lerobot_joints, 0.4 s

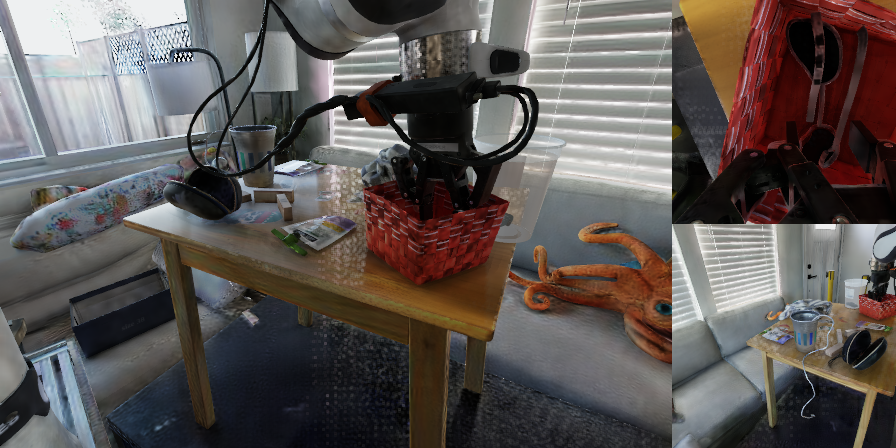R joints -21 -3 -1 -128 -9 129 -15, 485 -214 43, 0 -13 -99, 0 99 -13, 44. Camera 102 -429 226, 62 68 -39, 73 -68 -2
{"j1.pos": -20.7, "j2.pos": -3.2, "j3.pos": -0.5, "j4.pos": -128.3, "j5.pos": -9.1, "j6.pos": 128.6, "j7.pos": -14.9, "grip.pos": 50}

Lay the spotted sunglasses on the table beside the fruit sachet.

{"j1.pos": -20.8, "j2.pos": -2.0, "j3.pos": -0.6, "j4.pos": -129.4, "j5.pos": -9.3, "j6.pos": 131.2, "j7.pos": -14.6, "grip.pos": 50}
